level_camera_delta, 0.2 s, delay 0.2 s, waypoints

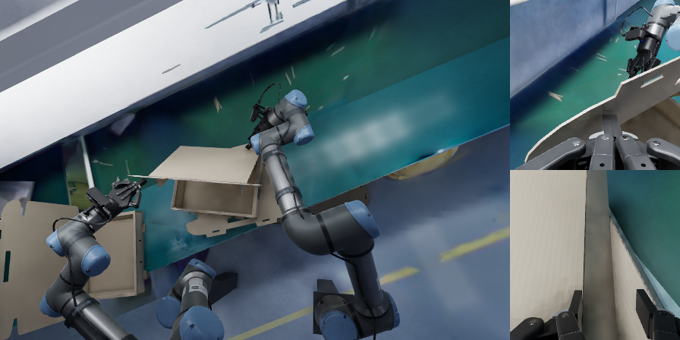R -237 1180 394, -71 64 -30, 9 50 86, 50. L -564 917 186, 55 47 69, 79 0 -62, 1. Camera 1323, -17 96 22, 98 18 0

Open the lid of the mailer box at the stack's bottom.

R503493501500499499500 L499499499500499500499
